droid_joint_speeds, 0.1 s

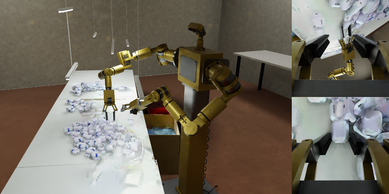R joints -23 55 24 -53 97 66 -56, 570 -160 19, 10 57 -82, 98 -19 -1, 42. L joints 41 80 -52 -92 -52 68 -145, 490 -1 138, 23 -81 -54, 94 4 34, 56. Camera 939 1613 851, -32 -88 -34, -94 34 0

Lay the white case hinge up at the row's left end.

[0.13, -0.15, -0.02, -0.25, 0.02, 0.12, 0.19, 1.00, 0.00, 0.00, 0.00, 0.00, 0.00, 0.00, 0.00, 0.37]
